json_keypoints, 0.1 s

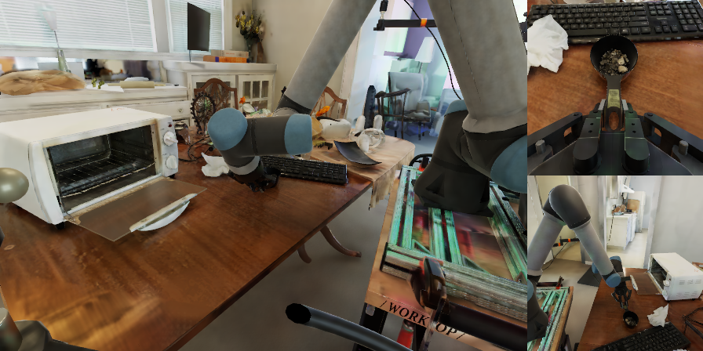R 475 30 38, -3 -67 -74, -100 4 0, 19. Camera 287 674 374, 23 -88 -41, -96 -28 4
{"arm": {"points": [478.7, 110.7, 126.7, 494.9, 29.3, 37.8, 455.9, 31.0, 37.8]}}

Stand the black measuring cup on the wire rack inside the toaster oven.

{"arm": {"points": [478.6, 110.8, 134.0, 485.4, 29.7, 45.2, 465.4, 30.6, 45.1]}}
